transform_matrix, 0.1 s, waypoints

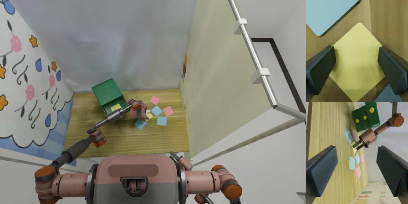R 169 -200 180, 72 63 -28, 43 -8 90, 47. L 533 -40 17, 0 -41 -91, -100 2 -1, 53. Camera -8 -49 1373, 44 -3 -90, -2 -100 2
right matrix: -0.548 0.427 0.720 0.169 0.769 -0.082 0.634 -0.200 0.330 0.901 -0.283 0.180; gripper: 0.047
left matrix: -0.017 -1.000 -0.001 0.533 -0.914 0.016 -0.406 -0.040 0.406 -0.006 -0.914 0.017; gripper: 0.053

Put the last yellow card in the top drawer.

right matrix: -0.553 0.423 0.718 0.168 0.766 -0.081 0.638 -0.197 0.328 0.903 -0.279 0.180; gripper: 0.046
left matrix: 0.102 -0.993 0.052 0.533 -0.907 -0.114 -0.405 -0.041 0.409 -0.006 -0.913 0.016; gripper: 0.052
